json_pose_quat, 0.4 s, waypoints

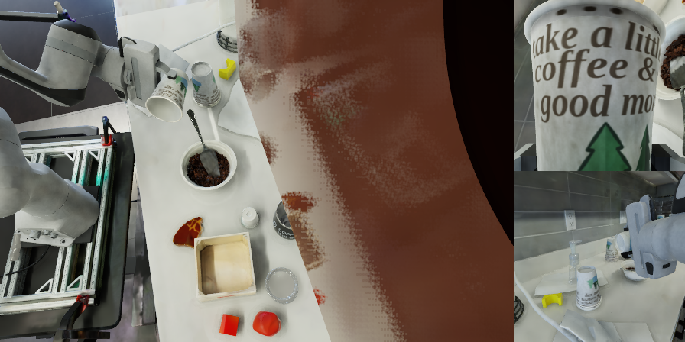R 327 223 204, 92 -35 -20, -22 -3 -98, 68. Camera 494 -353 844, 4 45 -89, 100 -8 0
{"arm": {"position": [0.327, 0.223, 0.204], "rotation": [0.332, -0.473, 0.612, -0.540], "gripper": 0.068}}

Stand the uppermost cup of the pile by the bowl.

{"arm": {"position": [0.288, 0.152, 0.137], "rotation": [0.000, -0.667, 0.384, -0.638]}}
